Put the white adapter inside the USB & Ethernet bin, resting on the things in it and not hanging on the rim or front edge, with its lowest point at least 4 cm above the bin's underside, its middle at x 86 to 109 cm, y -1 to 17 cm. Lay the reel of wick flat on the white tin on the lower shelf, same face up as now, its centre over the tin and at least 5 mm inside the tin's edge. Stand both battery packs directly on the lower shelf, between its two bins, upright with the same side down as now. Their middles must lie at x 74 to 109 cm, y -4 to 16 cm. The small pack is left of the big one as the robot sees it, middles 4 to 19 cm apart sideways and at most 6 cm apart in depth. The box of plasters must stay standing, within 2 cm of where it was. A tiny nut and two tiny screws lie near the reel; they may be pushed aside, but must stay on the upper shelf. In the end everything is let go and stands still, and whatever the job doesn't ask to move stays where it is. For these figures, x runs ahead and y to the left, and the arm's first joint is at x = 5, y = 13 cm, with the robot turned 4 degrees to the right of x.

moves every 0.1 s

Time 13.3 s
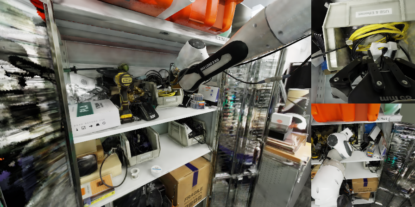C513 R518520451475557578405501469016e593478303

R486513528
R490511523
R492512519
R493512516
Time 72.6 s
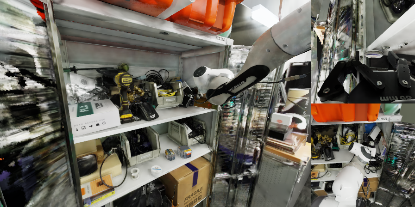C513 R600554454553565555427502568066e604479311

R502500507
R502500506
R502501505
R500501502
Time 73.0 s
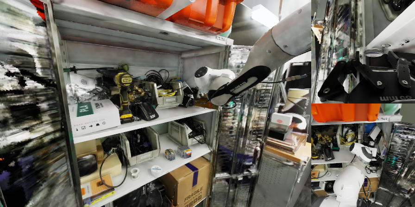C513 R601554456552564557426500567066e604479311

R498501500
R497501499
R498500499
hold
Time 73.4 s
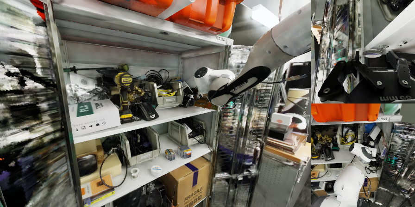C513 R600554456551564557426499567066e604479311

hold
hold
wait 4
R500500499500500499460
R500500499500500499460
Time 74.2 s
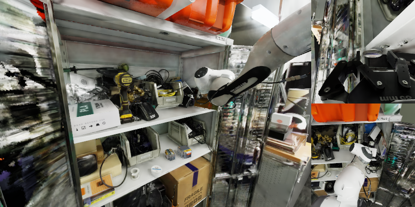C513 R600554456551564557426499567058e604479311

R500500499500501500460
R500500498499501500460
R500500498499501500460
R500500498499501500460
